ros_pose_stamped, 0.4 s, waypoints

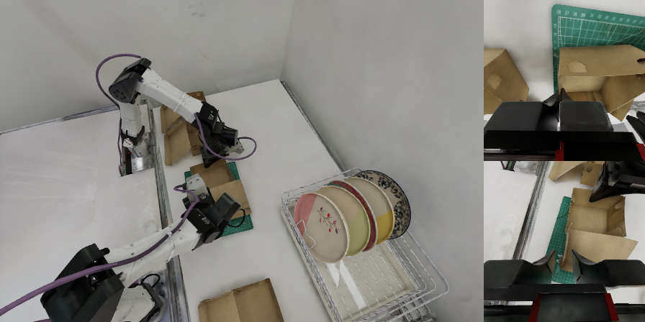R 205 -61 95, -17 81 -56, 98 20 0, 35. L 268 121 49, 1 -5 -100, 4 -100 5, 2. Camera 253 -375 825, 16 51 -84, 95 -30 0
right_pose: {position: {x: 0.2047, y: -0.0608, z: 0.0951}, orientation: {x: -0.559, y: -0.684, z: -0.295, w: 0.364}}
right_gripper: {position: 0.0352}
left_pose: {position: {x: 0.2677, y: 0.1214, z: 0.0492}, orientation: {x: 0.999, y: 0.020, z: 0.004, w: 0.025}}
left_gripper: {position: 0.0019}

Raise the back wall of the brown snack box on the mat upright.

right_pose: {position: {x: 0.2227, y: -0.1171, z: 0.1313}, orientation: {x: -0.639, y: -0.641, z: -0.295, w: 0.307}}
right_gripper: {position: 0.0361}
left_pose: {position: {x: 0.2678, y: 0.1214, z: 0.0493}, orientation: {x: 0.999, y: 0.021, z: 0.004, w: 0.025}}
left_gripper: {position: 0.0000}
